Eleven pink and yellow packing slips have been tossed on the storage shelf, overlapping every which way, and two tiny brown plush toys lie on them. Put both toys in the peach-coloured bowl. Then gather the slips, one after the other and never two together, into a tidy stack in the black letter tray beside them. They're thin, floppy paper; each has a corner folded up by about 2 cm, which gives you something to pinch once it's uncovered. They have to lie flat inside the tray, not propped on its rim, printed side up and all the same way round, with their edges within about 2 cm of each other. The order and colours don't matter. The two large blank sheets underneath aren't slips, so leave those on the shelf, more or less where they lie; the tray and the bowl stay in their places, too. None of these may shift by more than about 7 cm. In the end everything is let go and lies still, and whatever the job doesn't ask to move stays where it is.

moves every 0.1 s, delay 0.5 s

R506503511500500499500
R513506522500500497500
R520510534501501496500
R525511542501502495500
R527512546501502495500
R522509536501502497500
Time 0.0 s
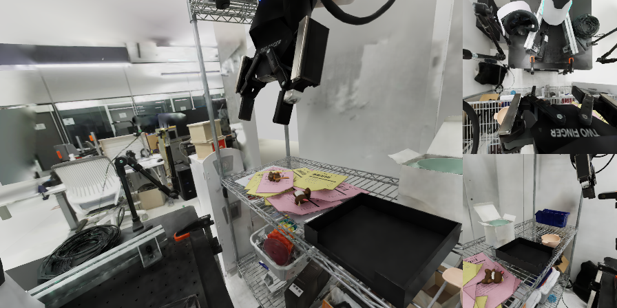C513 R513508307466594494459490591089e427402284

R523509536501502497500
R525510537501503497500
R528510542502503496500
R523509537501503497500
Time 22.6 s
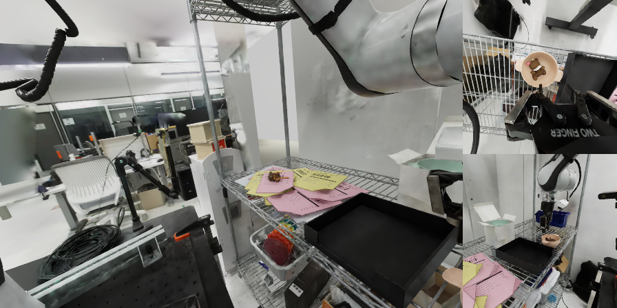C513 R585561293501600502444499583060e478439284

R475491539498513501500
R478492531498511500500
R478493532498511500500
R478493533499512500500
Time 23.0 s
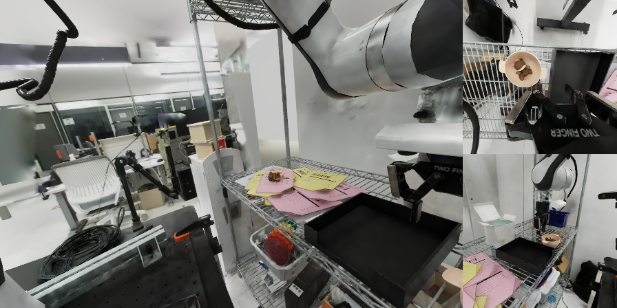C513 R580560304499600502453498588060e476437289

R476493537499514500500
R479493530499512500500
R478493531498512500500
R478493533498512500500
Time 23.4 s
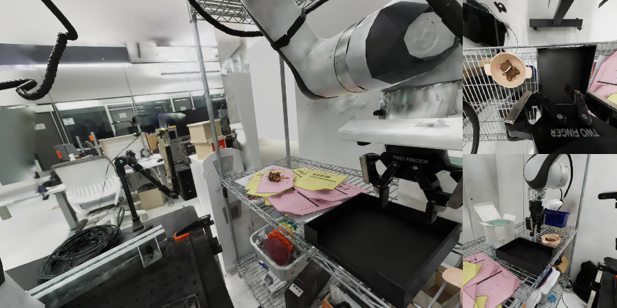C513 R576559316499600501461499592060e474435294

R477493537498513500500
R480494530499511500500
R479494531499511501500
R479494532499512501500
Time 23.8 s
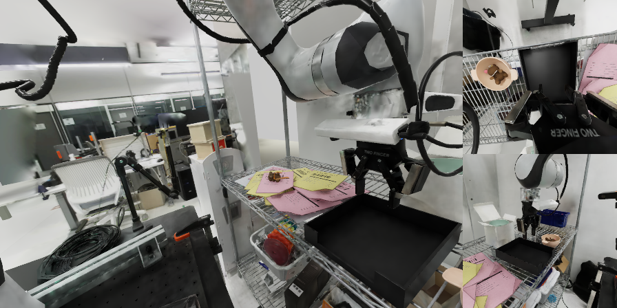C513 R573558328499600502470498595060e472434298

R478494536498514501500
R481494529498512501500
R481494532498512500500
R482494533498512501500
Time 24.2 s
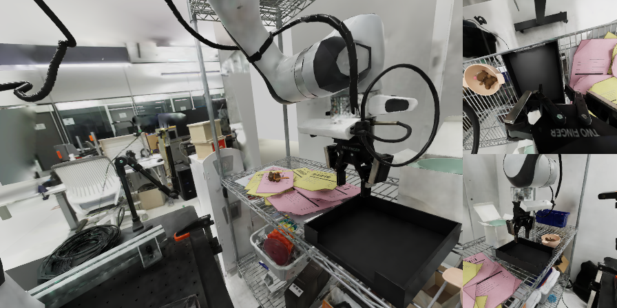C513 R568558341500600502480498598060e470434304

R482494537498513501500
R485494530498511501500
R485496532498511501500
R485498534498512501500
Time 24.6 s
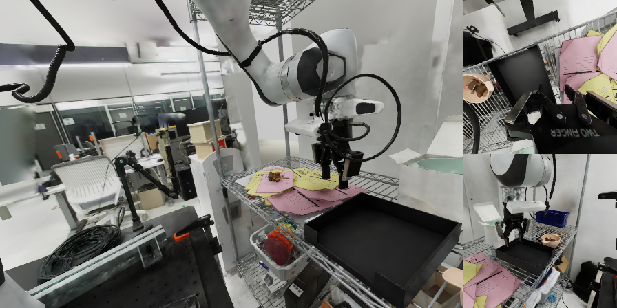C513 R564558351500600502489498599060e469434308

R484499538498514502500
R487500531498512502500
R487501533497512502500
R487502535497512502500
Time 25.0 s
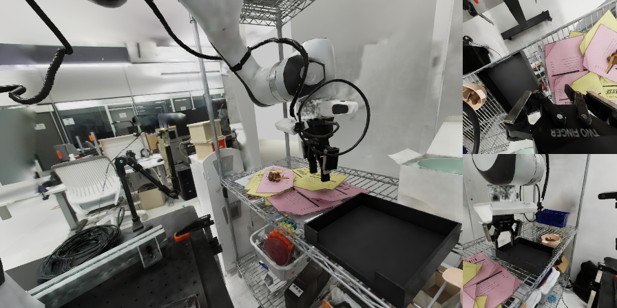C513 R560556363501600503499497600060e466434313

R486502539497513502500
R488502532498511501500
R488503534498511501500
R488503535497512501500
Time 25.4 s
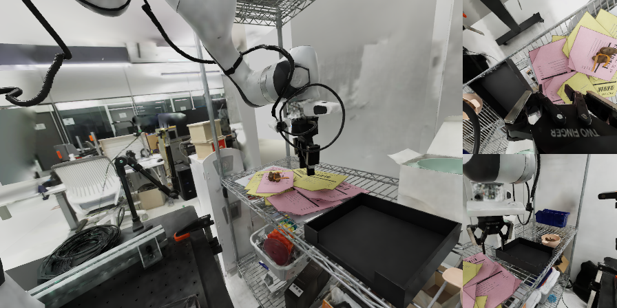C513 R556556373501600503508497600060e465435317

R487503539497514502500
R489502532497511502500
R489504534497511501500
R489505536497512501500
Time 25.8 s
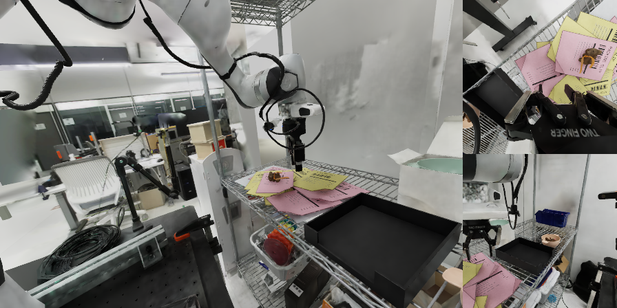C513 R552556386501600503518497598060e463439322

R487505540497514501500
R490505531497511501500
R491506530497511501500
R492506527498510501500
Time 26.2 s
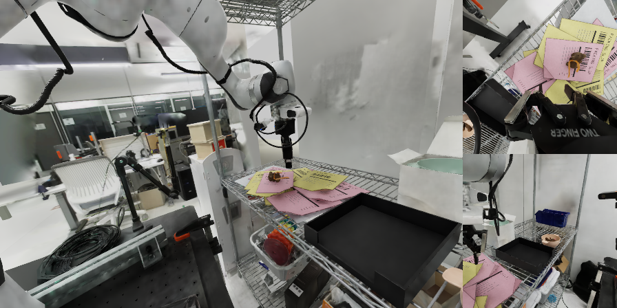C513 R548557397501600503527497596060e462443327

R493506525498510501500
R494506521498509501500
R494506517497508501500
R495507514497507501500
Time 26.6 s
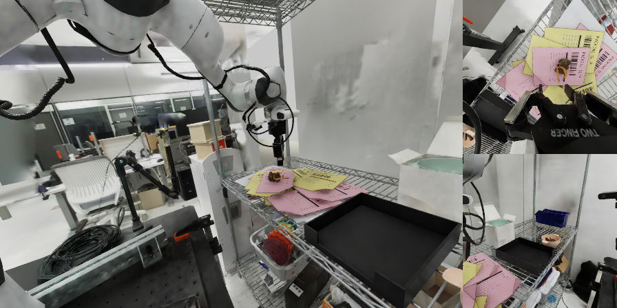C513 R545558407501600503535497594060e461447332

R495506512497506501500
R496506510497506501500
R496505508497506501500
R496504506497505501500
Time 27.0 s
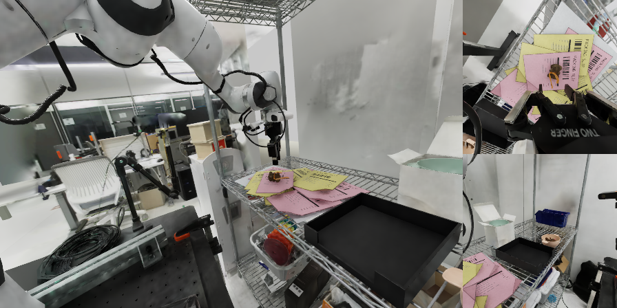C513 R543559414500600503541497591060e461452335

R496505504497505501500
R496507503497505501500
R497507502497505501500
R497505500497504501500
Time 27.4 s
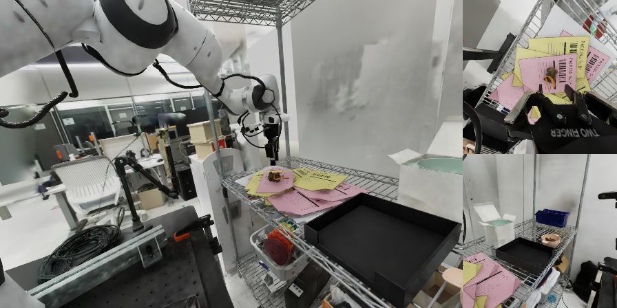C513 R542561418500600503544497590060e461456337

R497503499497504500500
R497501498497503500500
R497500498498503500500
R497500498498503501500
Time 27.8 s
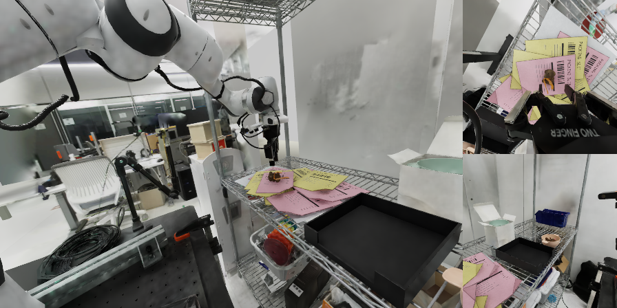C513 R542562420500600503546497589060e461459337

R497500498498502501500
R498500498
hold
hold
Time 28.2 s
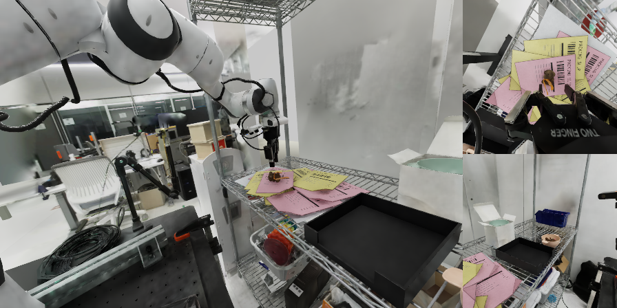C513 R542563420500600502547498588060e461460338

hold
hold
hold
hold
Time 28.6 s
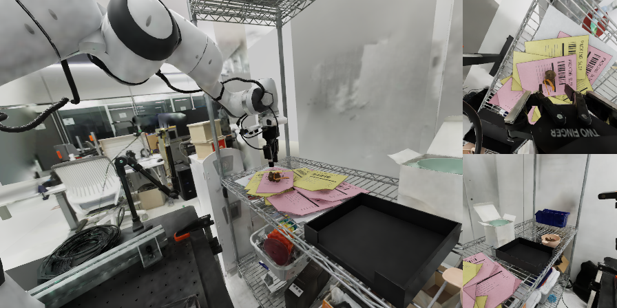C513 R541563420500600501549499587060e460460338

hold
R499514500
R499530500
R500532500
R502539502
R503542504
R504537505
R505532506
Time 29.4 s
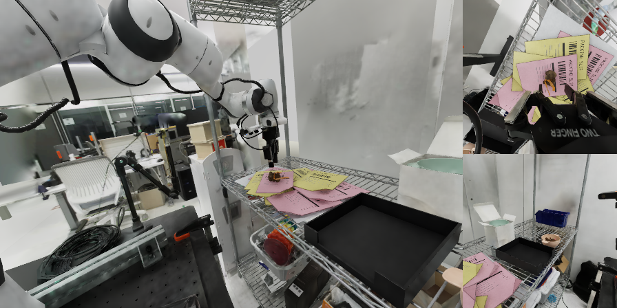C513 R541565419499600500549501587060e461462339

R505519506502500498500
R506509506502500498500
R506502506503501498500
R505499505502501498500
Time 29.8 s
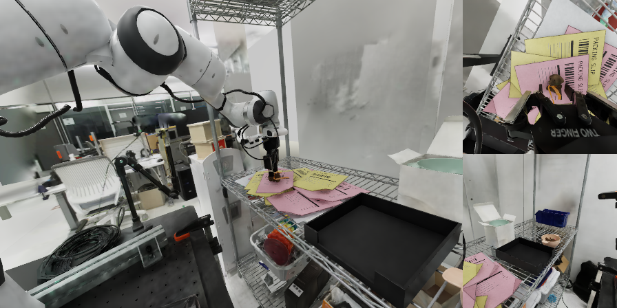C513 R540577418498600499549502587060e461468340

R505499504
R504500503
R503500502502500499460
R502501501501500499460
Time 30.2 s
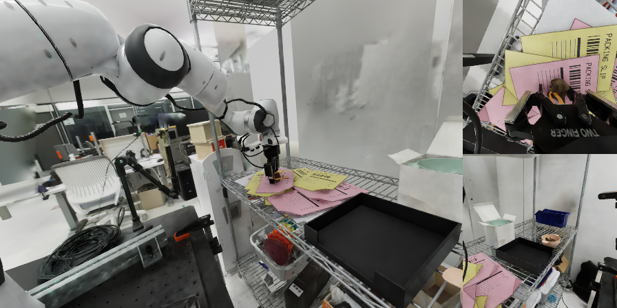C513 R540582419499600499548502587060e462472340

R501501500501500500460
R500501499500500500460
R499500499500500501461
R499499499500500501467
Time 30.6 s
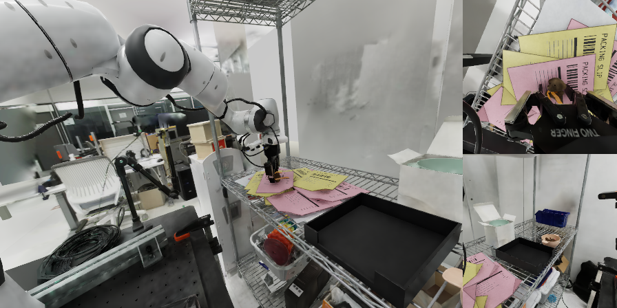C513 R541581420500600500549500587058e462473340

R499499500500500501469
R498499500500500501469
R498499500500500501469
R498499500
